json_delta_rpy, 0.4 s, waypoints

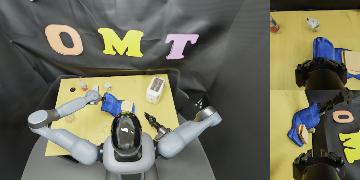R 358 -147 145, 81 56 -18, 24 -4 97, 29. L 510 212 162, 39 -10 -92, -10 -99 7, 9. Camera -174 -22 1406, 53 -4 -85, -6 -100 0

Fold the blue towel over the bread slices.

{"right": {"position": {"x": -0.1, "y": -0.2, "z": -0.2}, "grip": 0.29}, "left": {"position": {"x": -7.9, "y": -91.5, "z": 38.5}, "rotation": {"roll": 1.6, "pitch": -1.0, "yaw": -0.8}, "grip": 0.00}}
